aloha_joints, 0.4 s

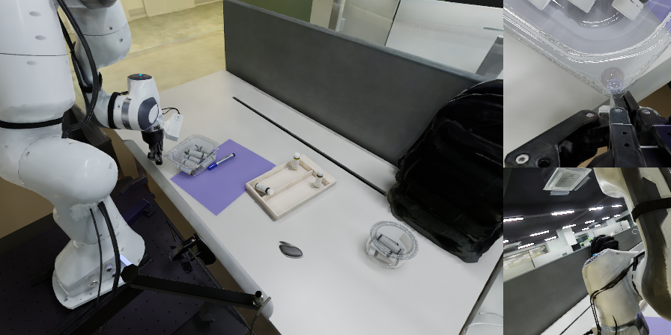R joints 27 19 17 -153 -2 170 -95, 271 294 43, -6 3 -100, -64 -76 1, 0. Camera 43 -510 753, 47 54 -70, 75 -66 0
[0.475, 0.337, 0.296, -2.666, -0.040, 2.975, -1.665, 0.00]

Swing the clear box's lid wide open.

[0.393, 0.327, 0.338, -2.662, -0.025, 2.970, -1.721, 0.00]
